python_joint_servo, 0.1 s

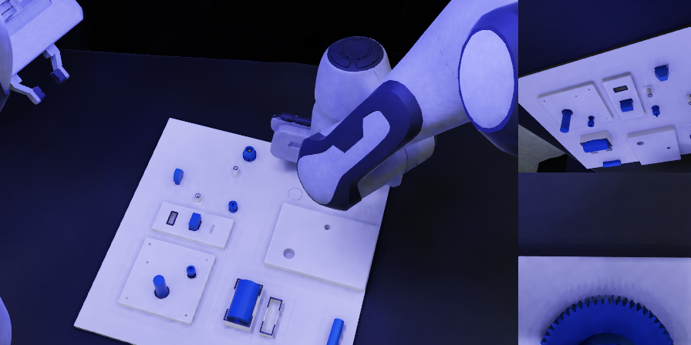R joints 2 28 16 -135 -22 161 95, 465 -73 29, -1 0 -100, -24 -97 0, 33. L joints 13 14 7 -116 -26 90 19, 454 323 241, -40 -59 -71, 83 -56 0, 28. Camera -126 13 958, 54 3 -84, 5 -100 0
right.servo_j([0.029, 0.494, 0.277, -2.352, -0.386, 2.806, 1.666])
right.gripper.move(0.033)
left.servo_j([0.228, 0.237, 0.125, -2.021, -0.447, 1.566, 0.327])
left.gripper.move(0.028)

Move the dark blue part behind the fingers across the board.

right.servo_j([0.004, 0.448, 0.310, -2.365, -0.358, 2.772, 1.647])
right.gripper.move(0.000)
left.gripper.move(0.030)
